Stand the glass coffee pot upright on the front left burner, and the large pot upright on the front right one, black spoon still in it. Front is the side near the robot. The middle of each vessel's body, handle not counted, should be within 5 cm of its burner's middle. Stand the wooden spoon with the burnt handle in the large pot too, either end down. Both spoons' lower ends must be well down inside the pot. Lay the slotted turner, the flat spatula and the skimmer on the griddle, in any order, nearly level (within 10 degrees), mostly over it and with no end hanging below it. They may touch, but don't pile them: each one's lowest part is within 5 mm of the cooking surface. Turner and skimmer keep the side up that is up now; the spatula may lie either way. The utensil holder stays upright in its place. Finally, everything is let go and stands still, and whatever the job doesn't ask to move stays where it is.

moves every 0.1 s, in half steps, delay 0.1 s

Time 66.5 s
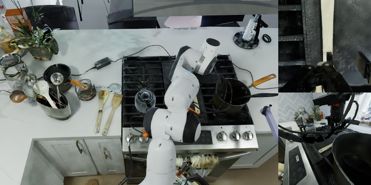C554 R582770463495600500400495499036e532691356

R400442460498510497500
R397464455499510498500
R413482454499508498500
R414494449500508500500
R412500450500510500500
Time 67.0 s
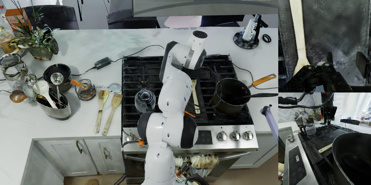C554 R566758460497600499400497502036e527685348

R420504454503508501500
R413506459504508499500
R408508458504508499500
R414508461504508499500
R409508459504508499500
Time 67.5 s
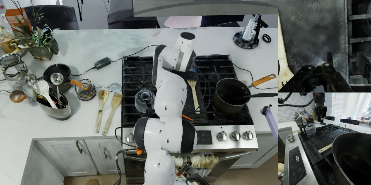C554 R551758455497600498400497505036e525680341

R406508459504508499500
R417508461504506499500
R412508460504506499500
R409508459506506501500
R418510463506506501500
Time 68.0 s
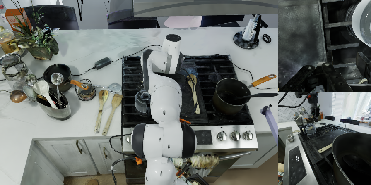C554 R536757451498600498400498507036e523678334

R414510461506506501500
R412510460504508499500
R420510462504508499500
R414510461504506499500
R412510460504506499500
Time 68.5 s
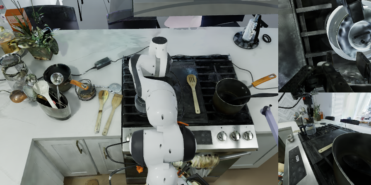C554 R520757447498600498400498510036e522676329

R421510463504506499500
R417510461504506499500
R414510461504508499500
R423510462506508501500
R418510463506506501505
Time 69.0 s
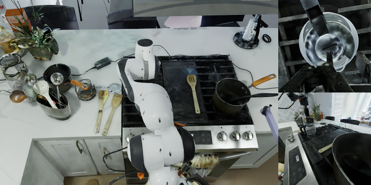C554 R505757443499600498401499512036e520675326

R415510462504506499505
R424510464504506499500
R418512463504506499500
R415516462504508499500
R425516463504508499500
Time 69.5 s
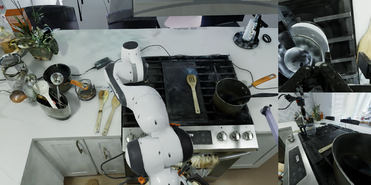C554 R489757439499600498401499514041e519675325

R424526464504508499500
R422534465504508499500
R430536467504506499500
R434552469504506499500
R436566472503508501500
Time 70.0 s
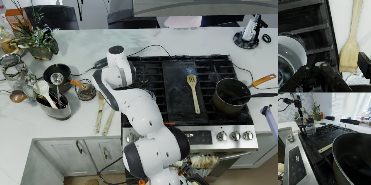C554 R475760435499600499401500517041e516675324

R446568476503508501500
R452580479502508499500
R459580481503508501500
R467578483503508501500
R475566483503506501500
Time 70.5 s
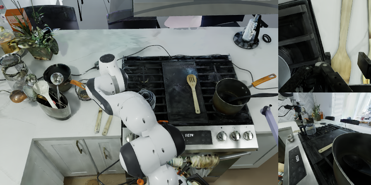C554 R466771432500600499402501519041e513676326

R480556484503506501500
R486548485503506501500
R488544486504506502500
R490540488504504502500
R490536485
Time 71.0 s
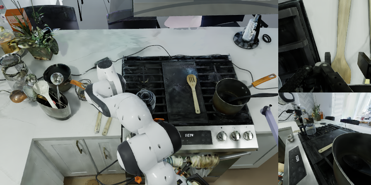C554 R464779432501600499402501521041e511677328

R490534485
R489532483501504502500
R489532483501506502500
R490528485501506502500
R491524487502504503500
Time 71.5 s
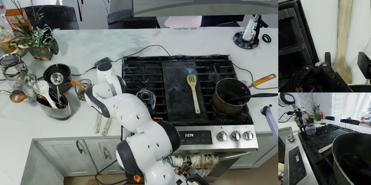C554 R463783432501600499402502521041e510677329

R491518487
R491516487
R492514484
R492514484
R493512486
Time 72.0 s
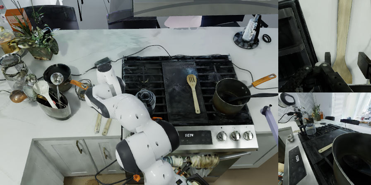C554 R463784432501600499402501521041e510677330

R496504486
R499498491
R504492495
R505492497
R504494499
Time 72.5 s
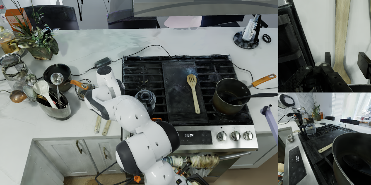C554 R462786430500600500403500523041e510677329

hold
hold
hold
hold
hold
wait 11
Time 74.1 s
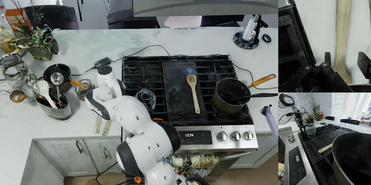C554 R462785429500600500403500523041e510677328

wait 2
R498518504
R495534503
R493546504
R493548504
R496544501
R496536498
R497528495
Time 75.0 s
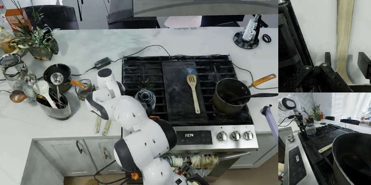C554 R462792431501600499403501523041e508678331

R497522495
R497520495
R497520492
R497520492
R497516492
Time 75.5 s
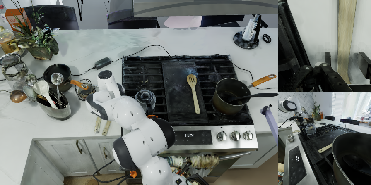C554 R462796431501600499403501523041e507679333

R497512492
R497508492
R497504492
R497504492
R497504492
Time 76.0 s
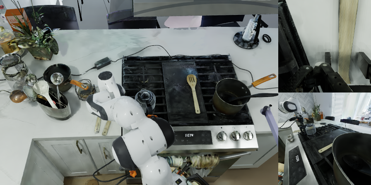C554 R462797431501600499403501523041e507679333

R497502492
R497500492
R498498494
R499496496
R499494496
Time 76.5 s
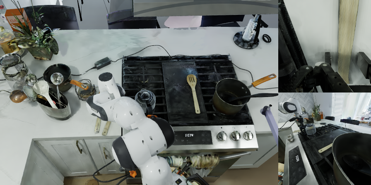C554 R461799430500600500403500523041e507679333

R501494497
R501496497
hold
hold
hold
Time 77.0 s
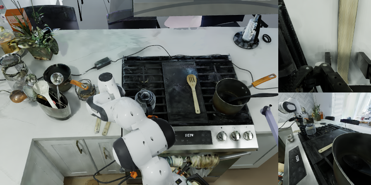C554 R461798430500600500403500522041e507679333

hold
hold
R501500502500502500460
R501500502500502500460
R501500502500502500461
R501500502500502500471
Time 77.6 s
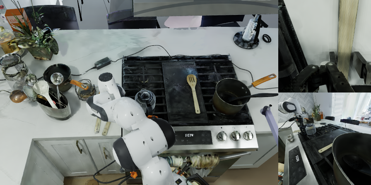C554 R461798430500600500403500522024e507679333

R501500502500502500480
R501500502500502500480
R501500502500502500480
hold
hold
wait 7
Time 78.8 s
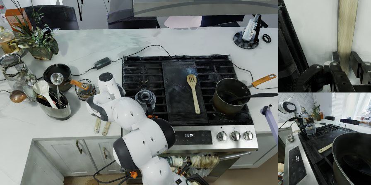C554 R461798430500600500403500523019e508679332

hold
R504466502500498500490
R507434503500496500490
R509398503499494498490
R516372502499490498490
R527362504499488496490
R538364506499486496490
R558378512498484494490
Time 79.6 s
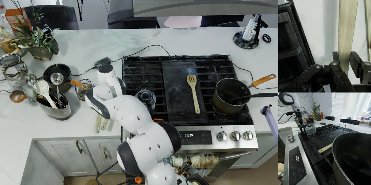C554 R462780431498600501403498522019e512676327

R573390519498484494490
R589416526498484494490
R596436530498486494490
R587458527497486495490
R590472527497488495490
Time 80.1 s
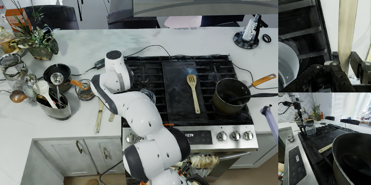C554 R473762434497600501402497517019e517674322

R592482528497486495490
R586488525497488495490
R589490526497488495490
R592492528497488495490
R584492526497488495490
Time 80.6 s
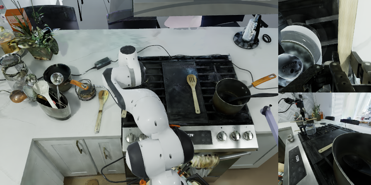C554 R488760439498600501401497514019e520674323

R588494528497488495490
R590496532497488495490
R582498530497488495490
R587498534497488495490
R590498535495488496490
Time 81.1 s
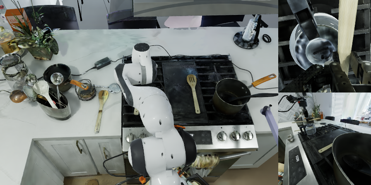C554 R504760443498600502401498510019e521674324

R582498534495488496490
R585498535495488496490
R586500537495488496490
R577500533496490498490
R581498536494490499490
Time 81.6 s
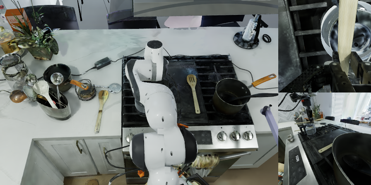C554 R519760448500600502400499507019e522675327

R586498537494490499490
R578498535494490499490
R585500538494488499490
R586500539496488498490
R579500537496488498490
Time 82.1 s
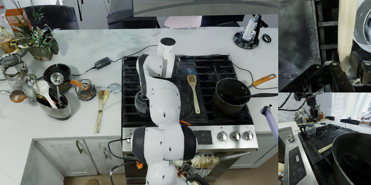C554 R534760452499600502400499504019e523677332

R581510536496488498490
R582520537494488499490
R572522534494488499490
R567542533494490499490
R557560529496490498490
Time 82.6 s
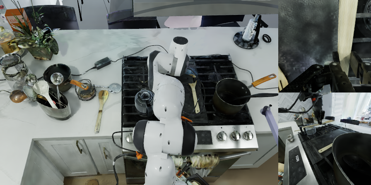C554 R548763457499600501400499501019e524680339

R544560526496492498490
R531572525498492497490
R520578523501492497490
R515576519501492497490
R510572512502494499490
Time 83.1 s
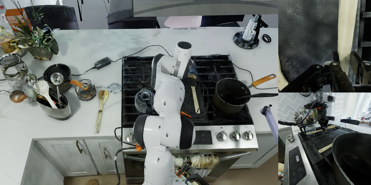C554 R554775459499600499400499500019e524683346

R508562509502494499490
R507550507502494499490
R506540506502494499490
R506532506502494499490
R504526507502494499490
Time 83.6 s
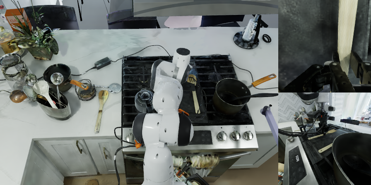C554 R555786460500600499400500500019e523685349

R504524507502492499490
R503524508502492499490
R503524508503492501490
R503524508503494501490
R503518508502494499490
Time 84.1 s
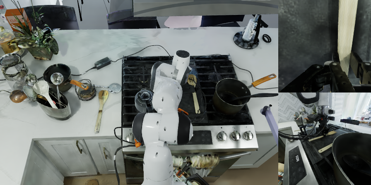C554 R555789460500600499400500500019e523686350

R503512505502494499490
R503506508502492499490
R503504508502492499490
R504504507502492499490
R504504507502494499490
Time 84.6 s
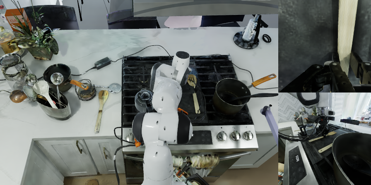C554 R555791460500600499400500499019e523687351

R503504505
R502504503
hold
hold
hold
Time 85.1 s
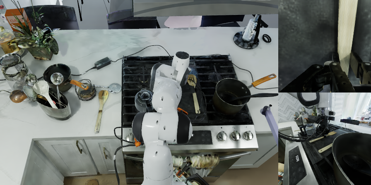C554 R555791460500600499400500497019e523687351

hold
hold
R501498502500500500522
R501498502500500500522
R501498502500500500522
R503498501500500500515
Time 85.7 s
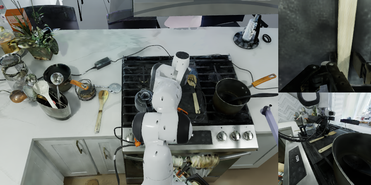C554 R555791460500600499400500497032e523687351

R503498501500500500505
hold
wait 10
R494466499503500501500
R491434497507500500500
R482400490509502499500
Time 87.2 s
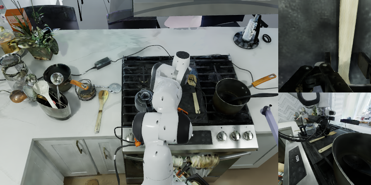C554 R556790461500600501400500497042e523686350

R474376481510502501500
R458372468509504499500
R447376459509506499500
R427398447509506496500
R412418438509506496500
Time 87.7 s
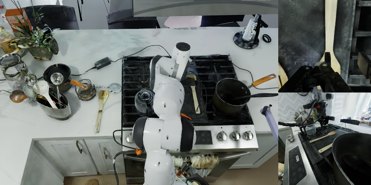C554 R550769462499600510400499496042e524681341

R405448431508506497500
R402468430509506499500
R417484439509506499500
R418494441509506499500
R417500442509506496500
